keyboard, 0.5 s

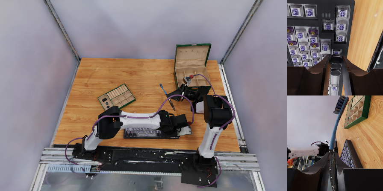R 132 820 488, -94 -2 34, 8 96 28, 9. L 107 907 275, 27 96 6, 3 6 -100, 19. Camera 954, -2 86 51, 100 3 0

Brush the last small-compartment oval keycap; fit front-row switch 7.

R> x9 L> r4 l1 x19
